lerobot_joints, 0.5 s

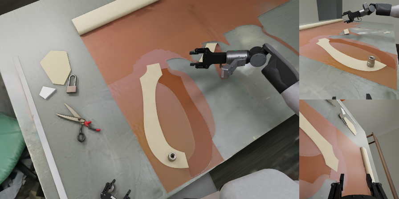R joints 64 51 -63 -65 18 -36 39, 608 -162 173, 48 84 -27, 55 -4 83, 46. L joints 75 37 -51 -117 -48 -10 -67, 218 306 74, 56 -76 -32, -79 -61 5, 65. Camera 154 210 959, 39 -14 -91, -34 -94 0
{"right_j1.pos": 63.6, "right_j2.pos": 51.0, "right_j3.pos": -62.7, "right_j4.pos": -65.0, "right_j5.pos": 18.1, "right_j6.pos": -36.5, "right_j7.pos": 39.4, "right_grip.pos": 65, "left_j1.pos": 74.8, "left_j2.pos": 37.5, "left_j3.pos": -50.9, "left_j4.pos": -116.8, "left_j5.pos": -48.4, "left_j6.pos": -10.1, "left_j7.pos": -67.0, "left_grip.pos": 92}

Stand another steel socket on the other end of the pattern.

{"right_j1.pos": 63.6, "right_j2.pos": 51.0, "right_j3.pos": -62.7, "right_j4.pos": -65.0, "right_j5.pos": 18.1, "right_j6.pos": -36.5, "right_j7.pos": 39.4, "right_grip.pos": 66, "left_j1.pos": 75.9, "left_j2.pos": 30.9, "left_j3.pos": -56.2, "left_j4.pos": -114.4, "left_j5.pos": -46.5, "left_j6.pos": -9.5, "left_j7.pos": -68.3, "left_grip.pos": 93}
